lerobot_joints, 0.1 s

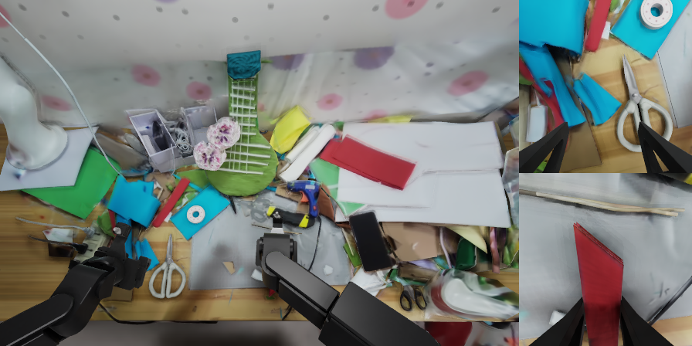R joints -62 20 88 -69 -84 -54 68, 510 -142 28, 0 -6 -100, -7 -100 6, 32. L joints 66 -44 -90 97 83 40 -47, 497 218 100, 40 -9 -91, -24 -97 0, 69. Camera 384 -88 836, 43 -1 -90, 0 -100 1
{"right_j1.pos": -62.4, "right_j2.pos": 19.9, "right_j3.pos": 87.8, "right_j4.pos": -69.1, "right_j5.pos": -83.6, "right_j6.pos": -54.1, "right_j7.pos": 67.7, "right_grip.pos": 32, "left_j1.pos": 65.5, "left_j2.pos": -44.4, "left_j3.pos": -90.3, "left_j4.pos": 97.3, "left_j5.pos": 82.6, "left_j6.pos": 40.3, "left_j7.pos": -46.5, "left_grip.pos": 69}

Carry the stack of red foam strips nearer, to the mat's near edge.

{"right_j1.pos": -61.3, "right_j2.pos": 18.9, "right_j3.pos": 87.6, "right_j4.pos": -65.6, "right_j5.pos": -84.2, "right_j6.pos": -52.1, "right_j7.pos": 66.8, "right_grip.pos": 26, "left_j1.pos": 65.5, "left_j2.pos": -44.4, "left_j3.pos": -90.3, "left_j4.pos": 97.3, "left_j5.pos": 82.6, "left_j6.pos": 40.3, "left_j7.pos": -46.5, "left_grip.pos": 70}
